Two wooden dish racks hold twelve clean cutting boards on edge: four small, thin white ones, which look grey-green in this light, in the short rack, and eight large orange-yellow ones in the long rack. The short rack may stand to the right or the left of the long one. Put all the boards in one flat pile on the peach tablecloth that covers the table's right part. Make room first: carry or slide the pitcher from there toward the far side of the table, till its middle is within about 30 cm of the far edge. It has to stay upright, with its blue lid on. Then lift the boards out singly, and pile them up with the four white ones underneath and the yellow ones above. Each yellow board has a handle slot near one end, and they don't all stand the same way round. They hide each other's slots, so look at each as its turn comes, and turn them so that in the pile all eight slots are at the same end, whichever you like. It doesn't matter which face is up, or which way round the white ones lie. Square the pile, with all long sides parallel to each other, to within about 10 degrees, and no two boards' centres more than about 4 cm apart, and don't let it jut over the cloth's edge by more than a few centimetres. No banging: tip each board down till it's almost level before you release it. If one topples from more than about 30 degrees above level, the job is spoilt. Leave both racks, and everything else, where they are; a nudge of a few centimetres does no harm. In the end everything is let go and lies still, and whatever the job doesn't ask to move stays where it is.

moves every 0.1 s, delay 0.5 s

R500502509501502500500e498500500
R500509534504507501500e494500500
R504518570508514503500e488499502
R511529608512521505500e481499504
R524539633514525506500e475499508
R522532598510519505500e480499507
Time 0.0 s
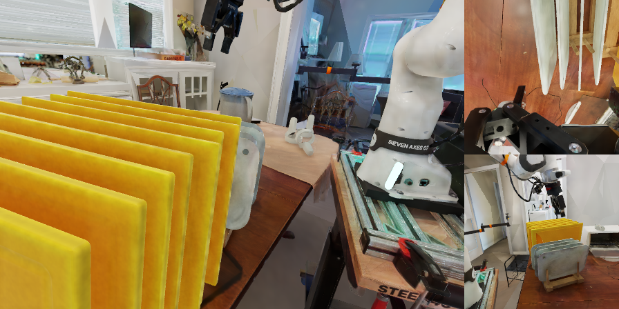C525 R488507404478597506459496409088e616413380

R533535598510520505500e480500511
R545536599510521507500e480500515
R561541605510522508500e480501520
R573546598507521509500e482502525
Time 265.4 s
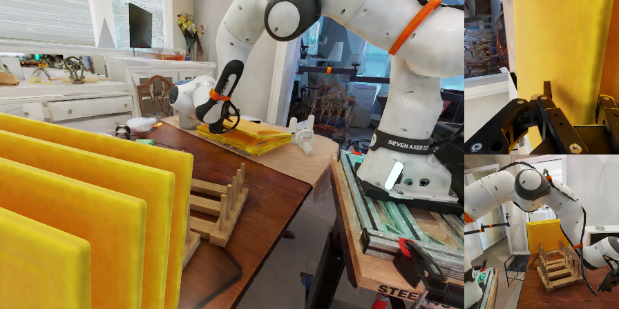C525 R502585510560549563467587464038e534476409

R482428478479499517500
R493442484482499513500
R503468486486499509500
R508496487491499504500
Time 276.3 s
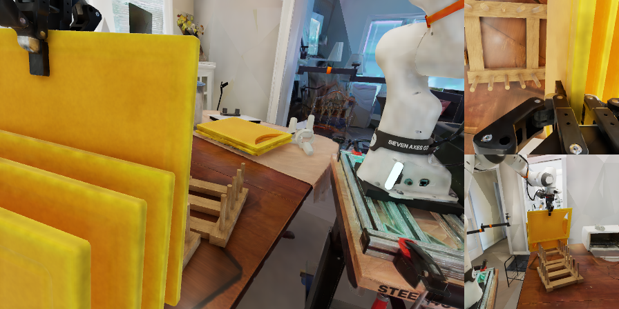C525 R445513319495598479470478407013e562430370

R500507497
R499507497
R498506498
R497504499
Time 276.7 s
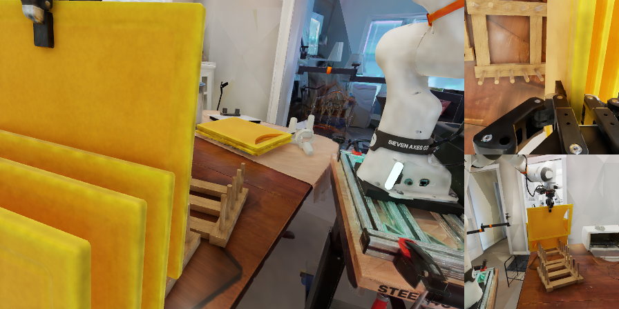C525 R445506322493598480470479407013e564428371

R496502499
R496500500
R496498499
R496498499
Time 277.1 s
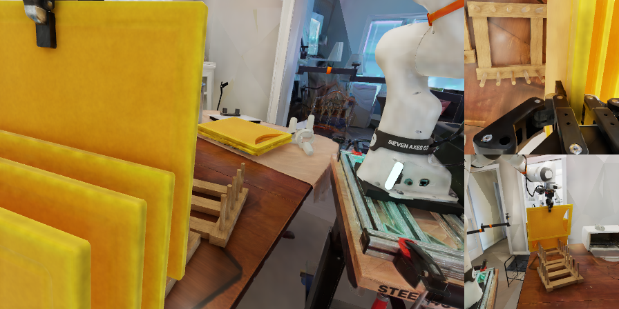C525 R446507322494598480469480407013e564428371

R497498499
R497498499
R498499499
hold
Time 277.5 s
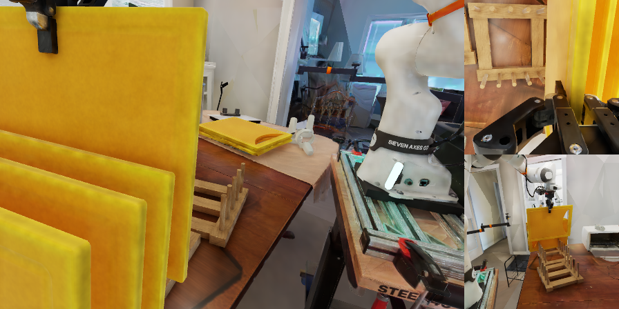C525 R446508322495598481469480407013e564428370

hold
hold
hold
R504499514499494501490
R508499528497489501490
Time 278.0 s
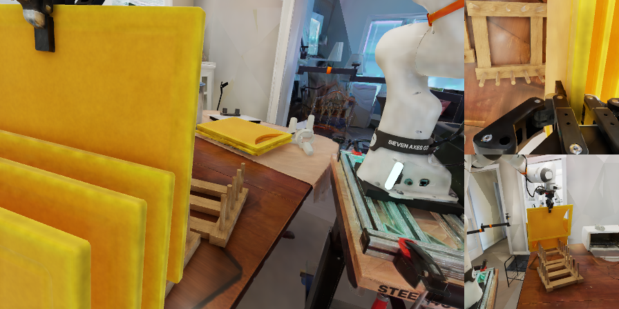C525 R446507322493598480469479407013e564428370

R512498541495485501490
R518497549493483501490
R524496551492481500490
R528495547492481500490
R532495543491480499490
R534495541491479498490
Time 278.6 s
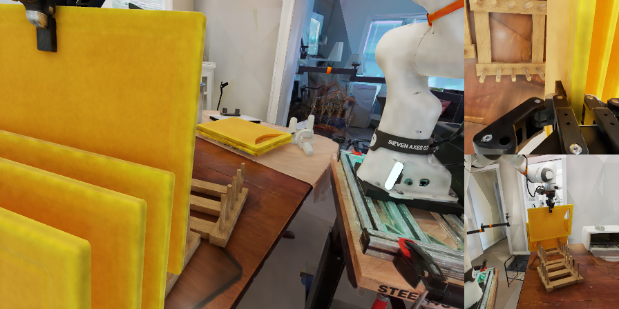C525 R445508326494598480475479405013e564428372

R534496537491480497490
R533496537491480497490
R532496537490480497490
R531496534490481497490
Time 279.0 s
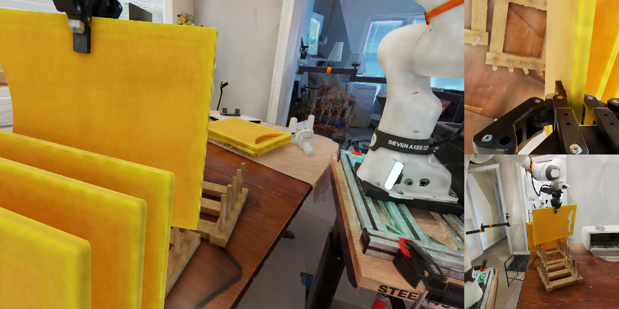C525 R446508341495597476490475404013e566426377

R531497535490480496490
R531497536490479496490
R529496531490481496490
R526496532490480496490
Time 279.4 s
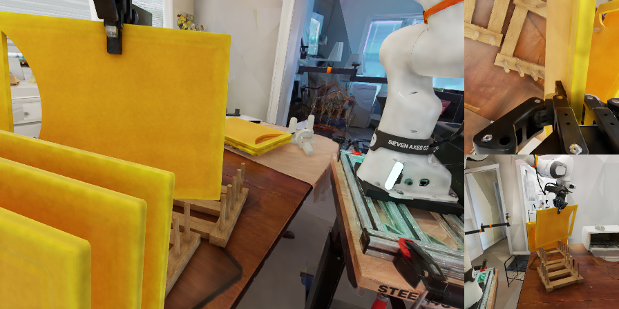C525 R451508356501596470510470405013e568424382

R524496533489480496490
R521497530490481496490
R519499532490480495490
R519501534490479494490
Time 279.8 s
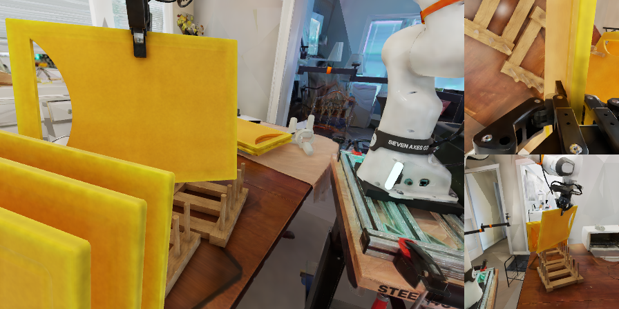C525 R456510368508594468524467409013e568424385

R518501531491480494490
R519503535491480494490
R519503538492479493490
R520502536492480493490
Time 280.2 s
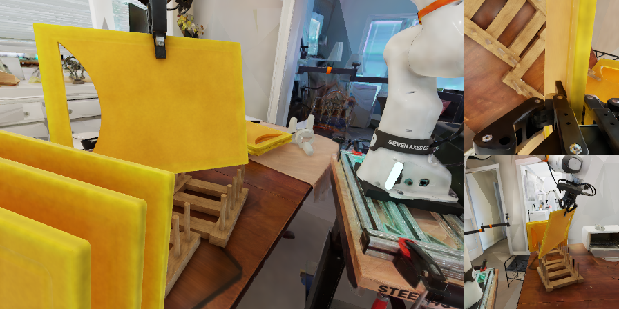C525 R461510380516593466539462416013e567425389

R520501538493479493490
R521501539492479492490
R521500536493480492490
R522501537492480492490
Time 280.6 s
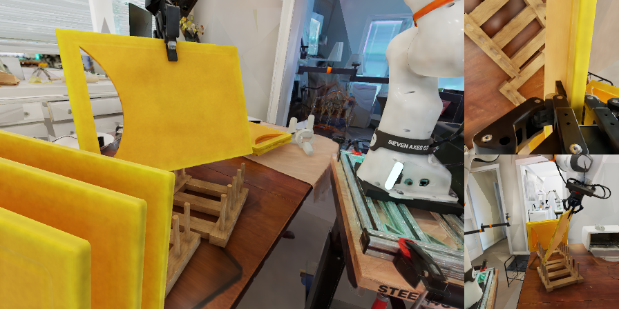C525 R465512393525590465554456428013e562428393

R522501540492479491490
R522501536493481491490
R523501538493480491490
R523501540493479490490
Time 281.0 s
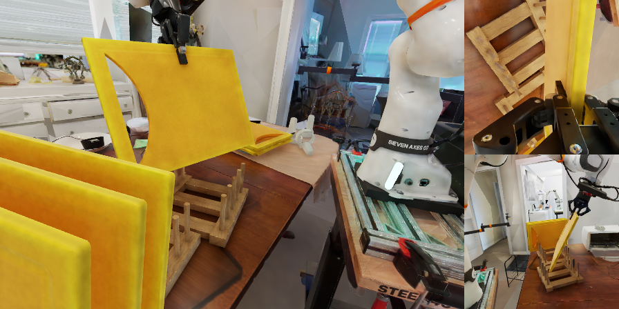C525 R468514404534588468563453438013e558432396

R523500536493481490490
R524500538493480490490
R525501540493480490490
R525500538493481490490
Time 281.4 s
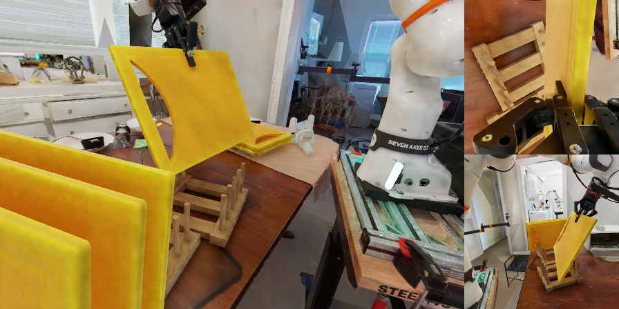C525 R471516416542586473571450451013e553438400

R526500539493481489490
R527500541494480488490
R527500538494481489490
R528501539494481488490
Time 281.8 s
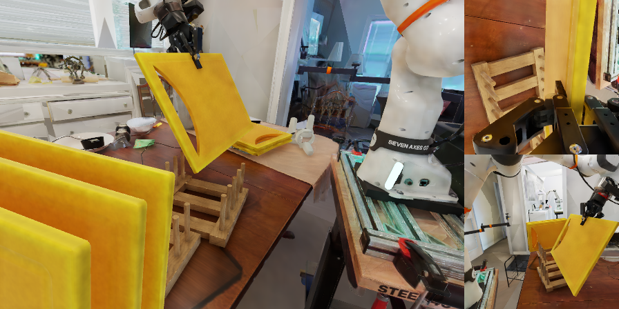C525 R475518430551584482577445468013e548444404

R529501540494481488490
R529500538495482488490
R530501540495482488490
R529502542496481489490
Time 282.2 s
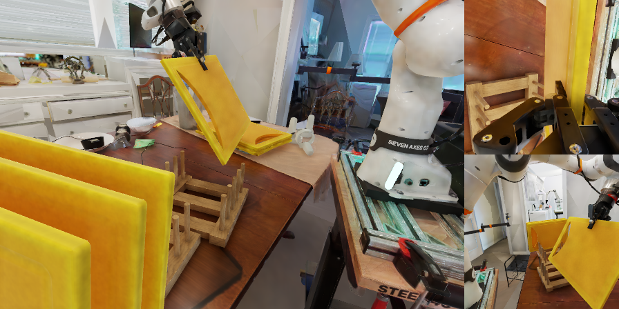C525 R478520443558581491579442483013e545449406

R527503541496482490490
R528506543497481490490
R530507544497480489490
R531507541498481489490
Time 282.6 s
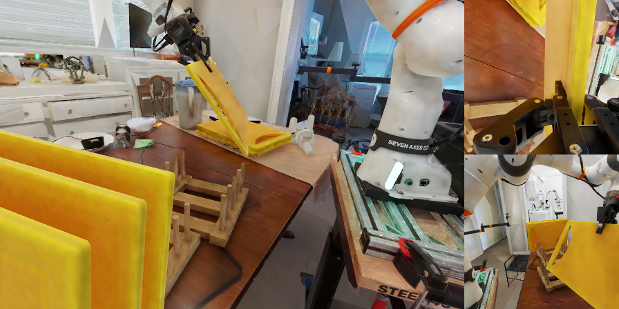C525 R482522455563577502577437497013e544452408

R533506542498480489490
R535505543498480489490
R536502540498481489490
R538501541498480489490
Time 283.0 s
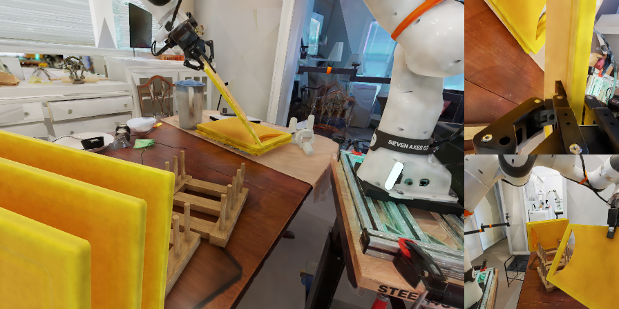C525 R484523466565575512575434509013e544453409

R538501542499479489490
R537500539499480489490
R538502539500480488490
R539503539500480488490
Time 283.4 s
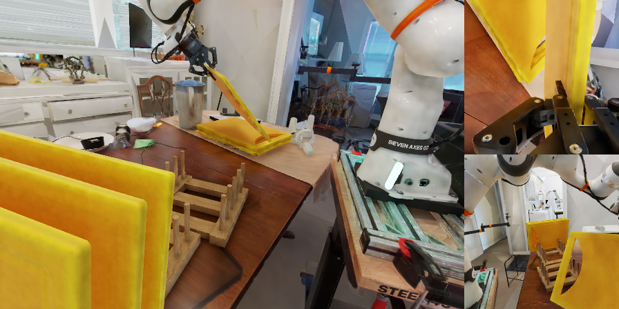C525 R486529481564572527569431522013e545451411

R537504538500480488490
R537508538501481488490
R537511537503481487490
R537513537504482486490
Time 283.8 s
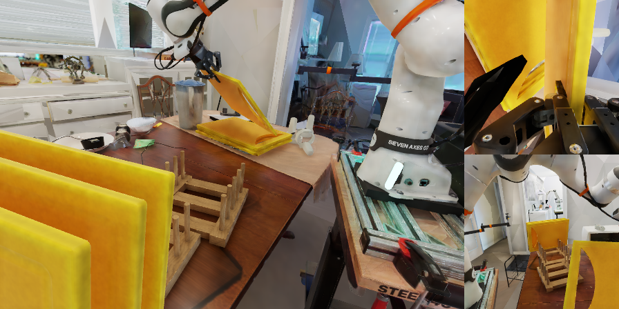C525 R490532494561569539561428532013e548449412

R535521526505487484490
R532528517507492483490
R528535510509495482490
R522528507509497485490
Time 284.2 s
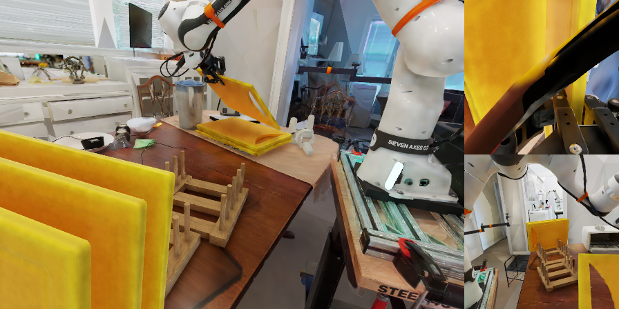C525 R494536505557565550553424538013e550447413

R517530505510498485490
R514528506511499485490
R513525507511499485490
R513518508511500486490
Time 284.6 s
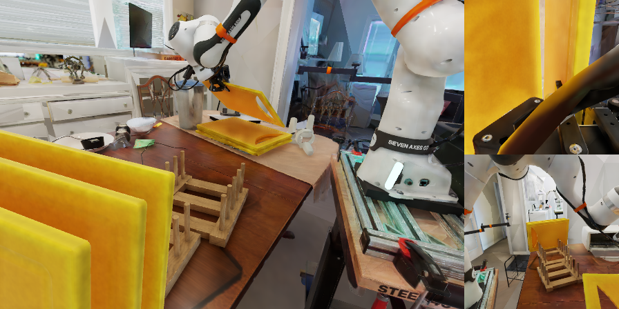C525 R499544513556557560542418539013e550448414

R513513508510500487490
R513509507509501488490
R514508506508502489490
R515508505507502490490
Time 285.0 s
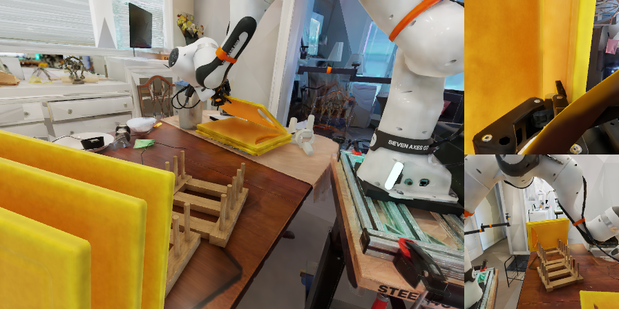C525 R501557513559550564535413535013e545456415

R516507504506502490490
R516506504505502491490
R517506503504502491490
R517507503504502492490
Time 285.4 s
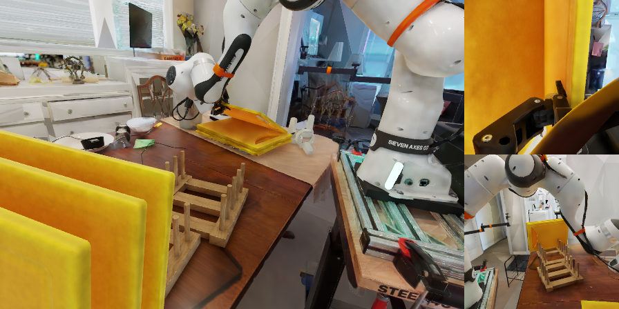C525 R500564514560542568529409530013e540464414

R518509502503502492490
R518509502503502492490
R519508501502502492490
R519506501502502492490
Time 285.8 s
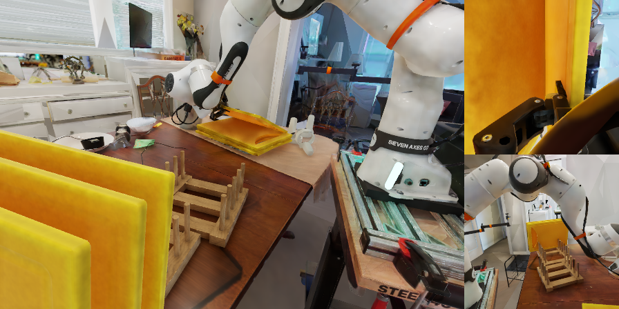C525 R500566514561539569528408527013e539468414

R520505501502502492490
R520504501501502492490
R520504501501502492490
R518503501501502493490
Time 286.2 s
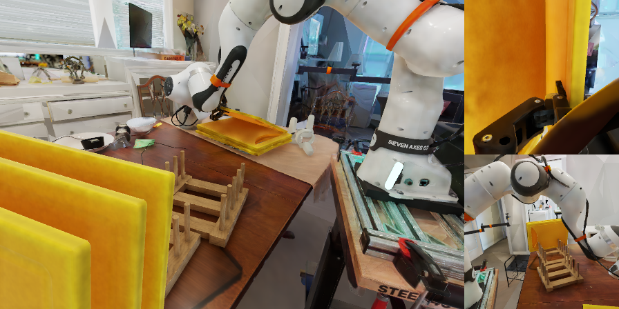C525 R499567514561537570527407526013e538470414

R514501501501501495490
R509499500500501497490
R505496499
R501493499
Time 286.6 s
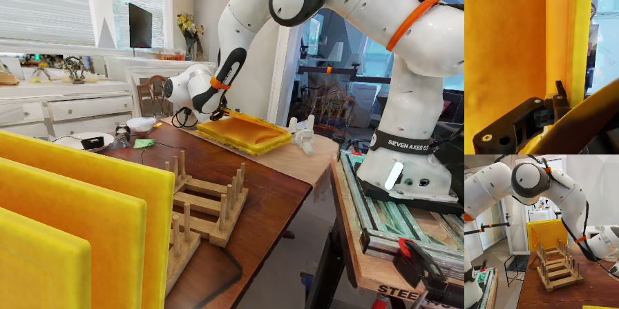C525 R500568514562536570525407525013e537471414

R500493498
R500493498
R500493498
R500493498
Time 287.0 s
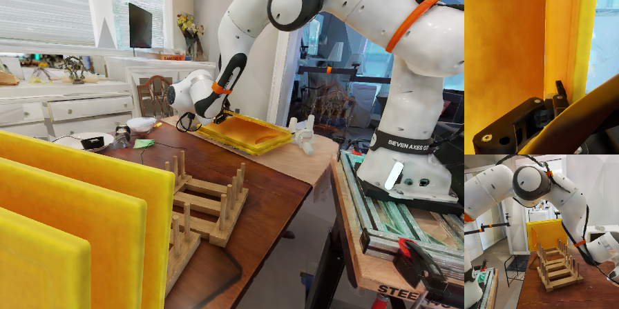C525 R504571515564532569522405524013e537473415

R500494498
R500496498
R501497499
R501499499
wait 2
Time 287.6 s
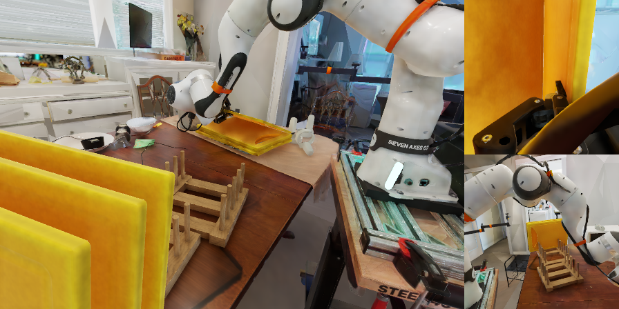C525 R504570515565532569522405524013e537473415

hold
hold
hold
hold
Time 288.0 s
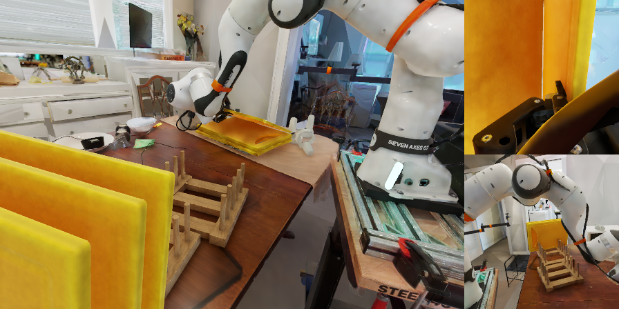C525 R504569514565532569521405524013e537472415

R499500501500500500525
R499500501500500500525
R499500501500500500525
R497506499499500502516
R497509498498500502507
R497510498498500502500
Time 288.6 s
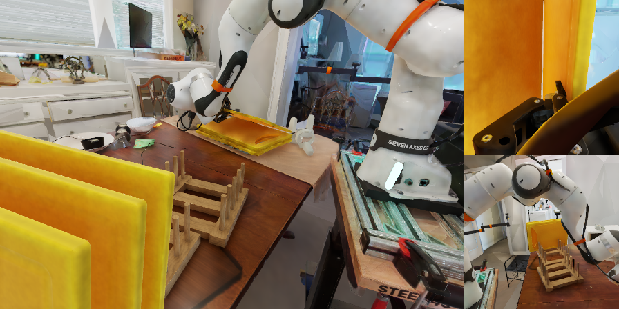C525 R504569514565532569521405524013e537472415

R497510498498500502500
R497510498498500502500
R497510498
R498508498
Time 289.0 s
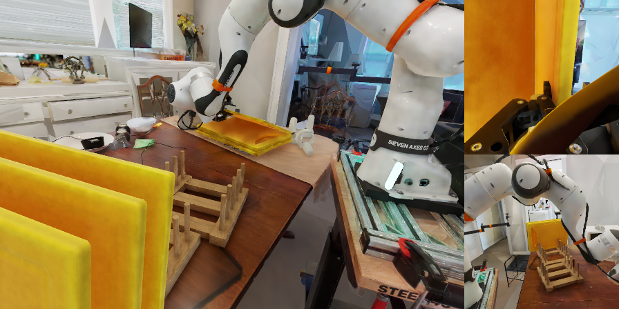C525 R505566515566529570519404522038e537471414

R498506499
R499504500
R498517498496500504500
R496532497492500508500
R497531498492500508500
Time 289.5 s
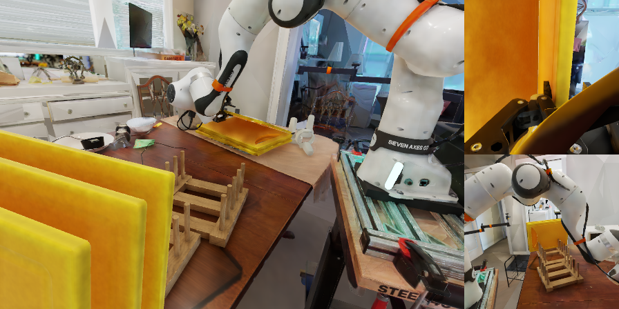C525 R504568515565531569520405523038e537472414

R498534498490501509500
R498534497489501510500
R494529492490501509500
R490521488492501507500
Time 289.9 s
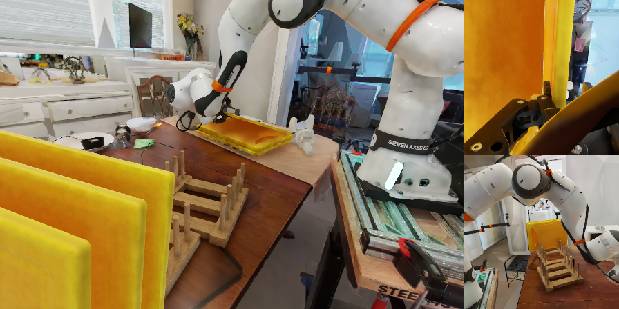C525 R504571514564534569522406526038e537472415

R485513483494500505500
R482507479495500504500
R479490477491500507500
R479474477488501511500
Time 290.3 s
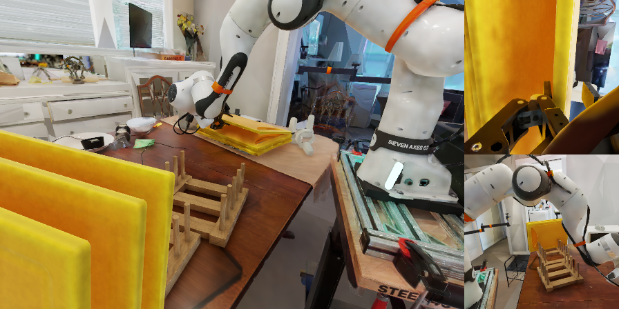C525 R502580512561545565530411534038e538473417

R482449479483501515500
R486431482480501518500
R498448486483501514500
R508472489488500509500
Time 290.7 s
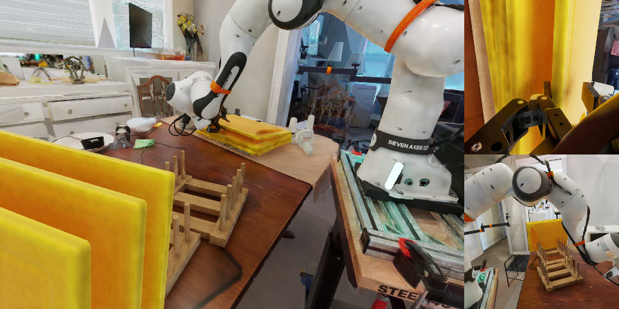C525 R497584507558552563535415539038e538472417

R513498490493500504500
R512516489495500502500
R509521490496500501500
R507517493497500502500
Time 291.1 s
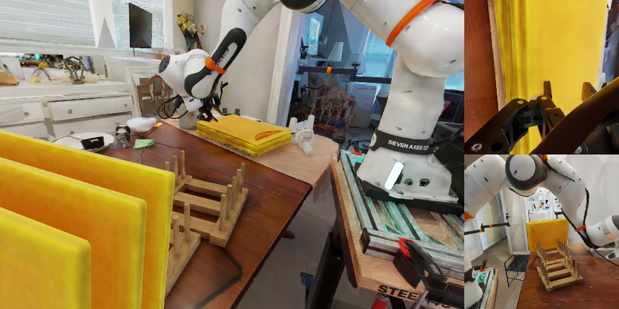C525 R487566502549568554547427550038e543461417

R505511497498501502500
R503505500
hold
R500498500
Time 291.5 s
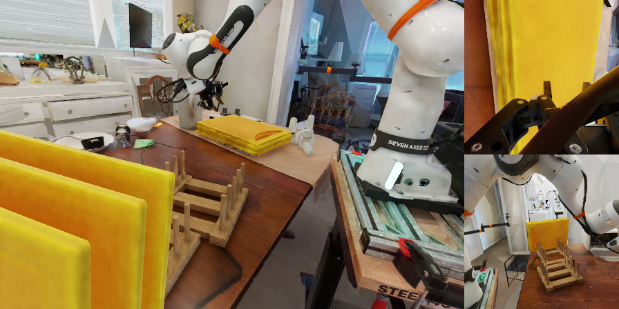C525 R489562501548572551548430553038e547453417

R499497499
R499497499
R500498499
hold
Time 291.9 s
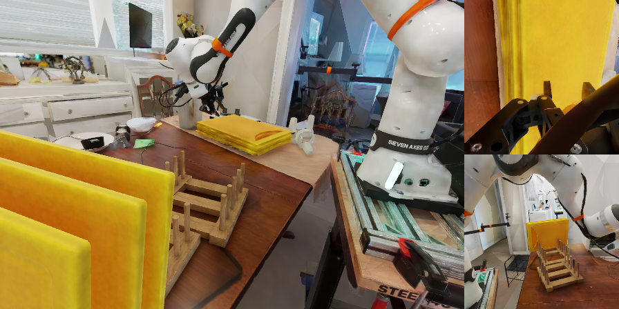C525 R491567500547573549549432555038e548453418

hold
hold
hold
R500499499e500499499
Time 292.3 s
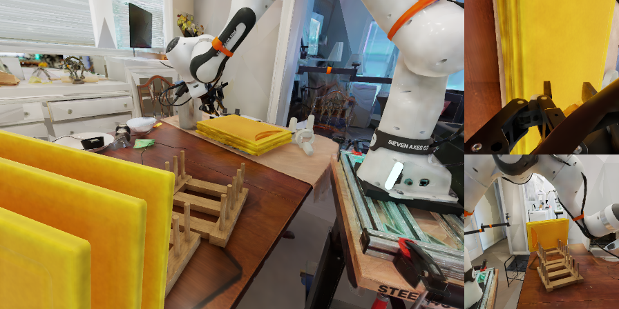C525 R490566500546574549550432555038e548453418

R498498497501501501500e500499498
R495497493501502503500e500498496
R491496488502504505500e500496494
R486495482503505507500e499495492
R482494477503506509500e499494490
R479493472504508510500e499493487
R476492468504509512500e499492486
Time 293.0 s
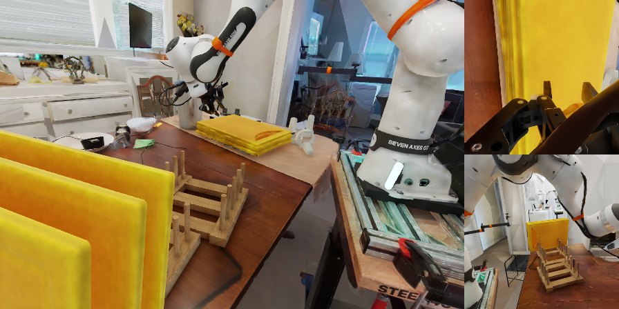C525 R490566500546574549551433554038e548452418

R474491464505511514500e500491484
R473490460505513515500e500490483
R472489456505514516500e501489482
R471488452505516517500e502488481
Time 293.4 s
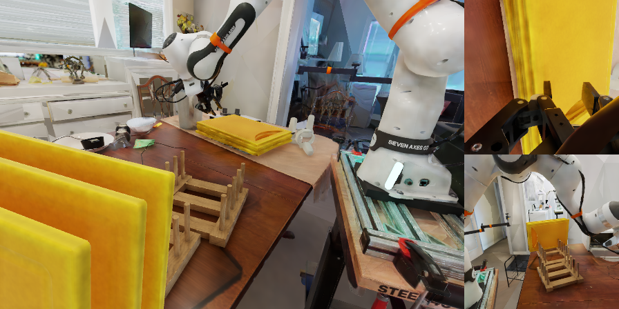C525 R485564493543576548560436548038e548451415

R470487448505517519500e503487480
R470486445504518520500e504486479
R470485441504520520500e505485478
R472484438503521520500e506485478
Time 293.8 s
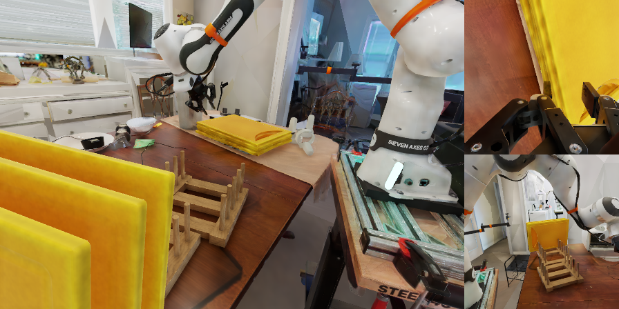C525 R478562483539580547572442538038e548448412

R472483435502522521500e507485477
R474482432501524521500e508484477
R476481430501525521500e509484477
R478480427500526520500e510484477
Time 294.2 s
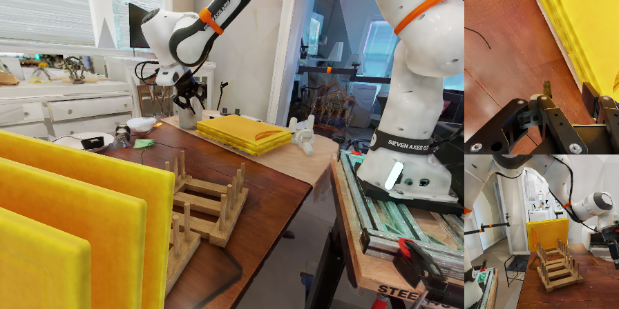C525 R469558467531584544588456521038e549445406

R480479425499527520500e511484477
R482479423498528519500e512485477
R485478422497528519500e514485478
R488477421496529518500e515485479
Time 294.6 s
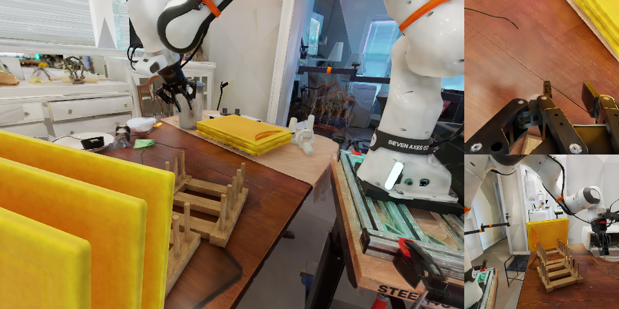C525 R459552443522590538598479495038e551440398

R491477421495529517500e516485479
R494476420495530516500e517485480
R497476420494530515500e517486481
R500476421493530513500e518486482
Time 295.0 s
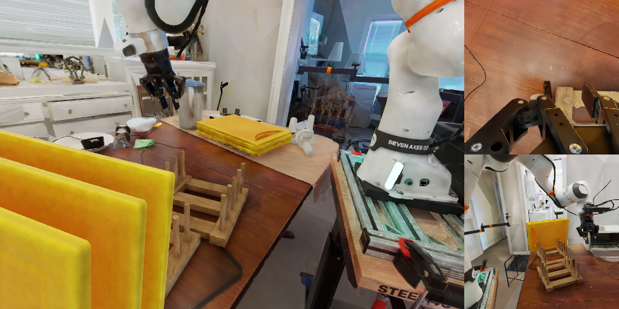C525 R452545418513594531594497467038e554435391

R503476422492530512500e519487483
R506476424492530511500e519487484
R509476425491529510500e520488486
R511476427491529508500e520488487
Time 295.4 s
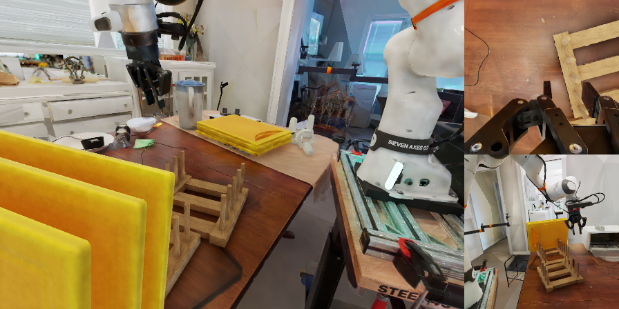C525 R450539395507597523581508442038e558431385

R514476429490528507500e520489488
R515476432490528506500e520489489
R517477435490527505500e520490490
R519477438491526503500e519491492
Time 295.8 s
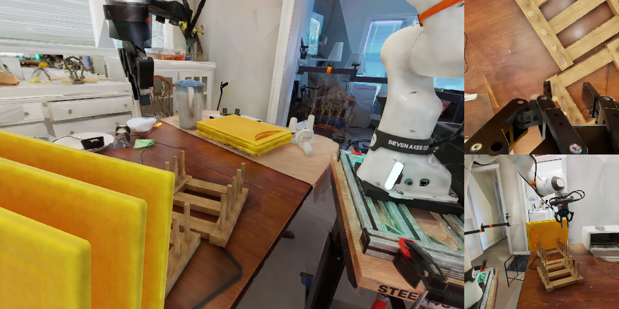C525 R452530366500599512555510417038e564427380

R520478441491525502500e518492493
R520479444491524502500e517492494
R520481448491523501500e517493494
R520482452492521500500e516494495
